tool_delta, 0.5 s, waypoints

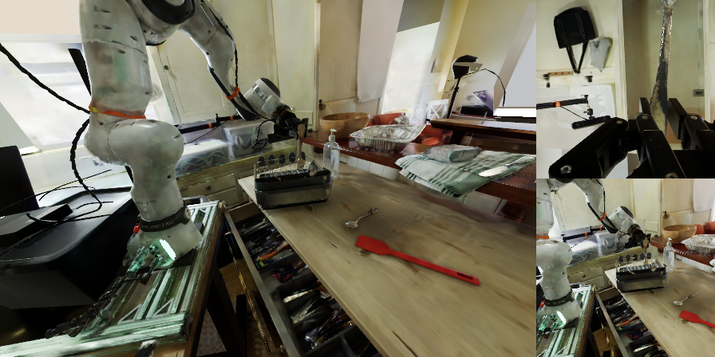R 92 126 571, 24 28 -93, 97 -5 23, 19. Camera 451, -5 43 90, 99 11 0

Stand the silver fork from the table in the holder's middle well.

R548500508500499498481
